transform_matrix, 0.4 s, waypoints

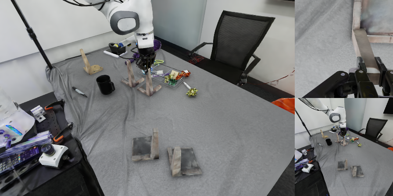R 647 -141 173, 4 1 -100, 97 23 5, 19. Camera 263 -713 611, 40 62 -68, 81 -59 -6
matrix: -0.232 0.972 0.043 0.647 0.973 0.232 0.013 -0.141 0.003 0.045 -0.999 0.173; gripper: 0.019

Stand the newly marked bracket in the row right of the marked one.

matrix: -0.241 0.970 0.037 0.647 0.970 0.241 0.010 -0.141 0.000 0.039 -0.999 0.174; gripper: 0.056
